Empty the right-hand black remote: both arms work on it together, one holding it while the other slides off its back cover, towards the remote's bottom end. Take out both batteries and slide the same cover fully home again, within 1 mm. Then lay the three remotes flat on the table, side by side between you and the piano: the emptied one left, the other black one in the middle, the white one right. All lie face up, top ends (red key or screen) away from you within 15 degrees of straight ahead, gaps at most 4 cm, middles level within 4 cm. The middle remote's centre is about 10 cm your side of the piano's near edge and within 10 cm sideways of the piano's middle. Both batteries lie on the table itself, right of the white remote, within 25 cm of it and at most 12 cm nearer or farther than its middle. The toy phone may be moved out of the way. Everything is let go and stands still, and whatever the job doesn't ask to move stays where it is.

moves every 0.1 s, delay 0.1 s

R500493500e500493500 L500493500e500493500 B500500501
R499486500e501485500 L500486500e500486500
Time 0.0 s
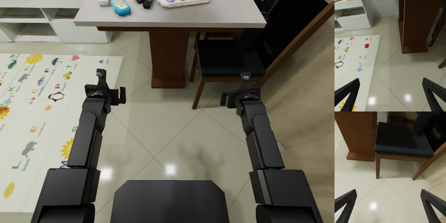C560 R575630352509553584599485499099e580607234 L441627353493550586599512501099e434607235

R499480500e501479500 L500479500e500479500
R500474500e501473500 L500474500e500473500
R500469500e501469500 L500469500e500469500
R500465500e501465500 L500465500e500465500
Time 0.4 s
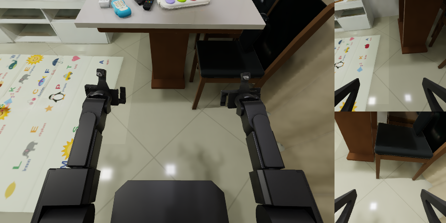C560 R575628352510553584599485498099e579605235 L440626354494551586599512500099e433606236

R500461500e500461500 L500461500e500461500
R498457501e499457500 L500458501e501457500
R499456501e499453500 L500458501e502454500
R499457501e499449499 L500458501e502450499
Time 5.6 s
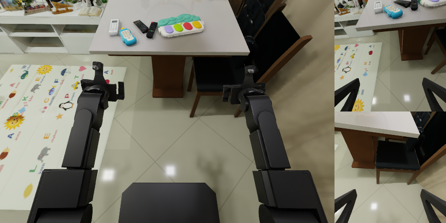C559 R572617353509553584599485499099e580602236 L439615353494550586599511501099e430603236

R500483500e493452498 L499483501e507452498
R501484500e493455498 L499483500e507455498
R501484500e493458498 L499482500e506458498
R500484500e494461498 L499482500e506461498
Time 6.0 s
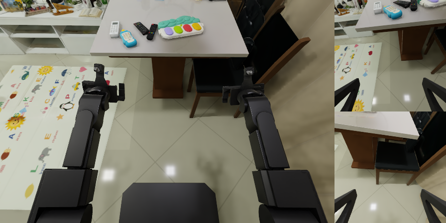C560 R576625350509553584599484499099e583607233 L442623351494551586599511500099e434608233

R499483500e494464498 L499483500e506463498
R499483499e494467498 L501484500e506467498
R499483499e495470498 L502484499e506469498
R500484499e496472498 L503483500e505472499
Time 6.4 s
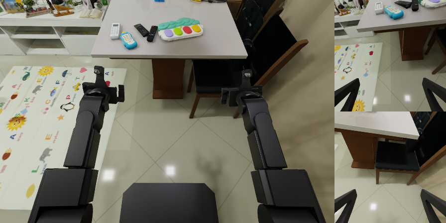C560 R576627353510553584599484498099e582607235 L442625356495550586599511500099e433607237

R501484499e498475499 L501482500e503475499
R500484499e498477499 L500483500e501477499
R499483500e499480500 L500483500e501480499
R499485500e499483499 L500486500e501483500
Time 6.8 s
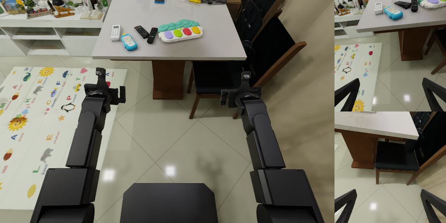C560 R576632352510553584599484498099e581609234 L442629354495551586599511500099e434610236

R499488500e499486499 L500488500e501486500
R499491500e499489499 L501491500e501489500
R499494500 L501494500
R499496500 L501496501
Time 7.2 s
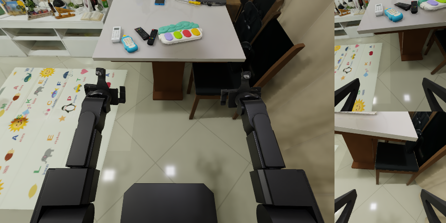C560 R575628350509553584599484499099e581606232 L441626351494551586599511501099e434607232

R499497500 L501498500
R499497500
R499497500
R499497500 L501498501
R499498500
hold
B505499500
B510498500
B514497500
B518496500
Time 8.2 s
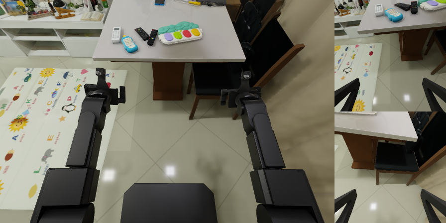C560 R575629350509553584599484499099e581606233 L441626351494551586599511501099e434607233

B519495500
B520495500
B520495500
B520495500
